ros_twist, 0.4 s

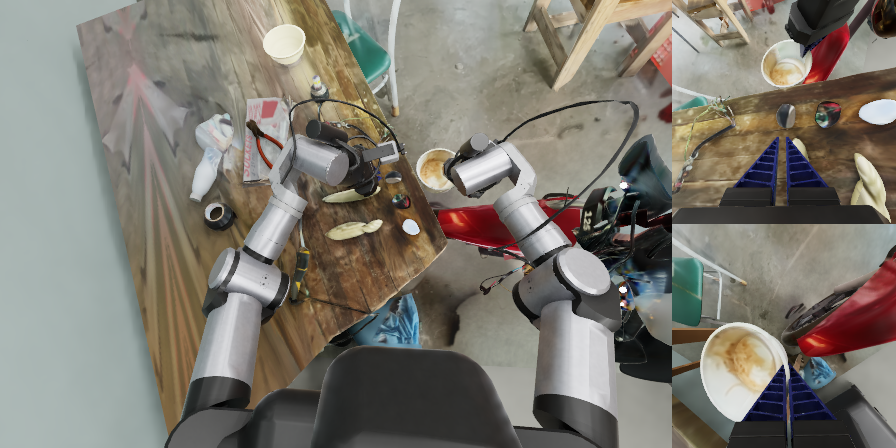R 592 -224 -50, 40 -5 -92, -63 -74 -23, 5. L 569 -5 48, 30 -49 -82, -95 -26 -19, 12. Camera 150 1 862, 33 12 -94, 4 -99 -11

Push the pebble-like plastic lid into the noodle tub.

right_twist: {linear: {x: 0.001, y: 0.003, z: -0.013}, angular: {x: 0.00, y: 0.00, z: 0.00}}
right_gripper: {position: 0.001}
left_twist: {linear: {x: 0.004, y: -0.012, z: -0.005}, angular: {x: 0.02, y: 0.02, z: -0.04}}
left_gripper: {position: 0.011}
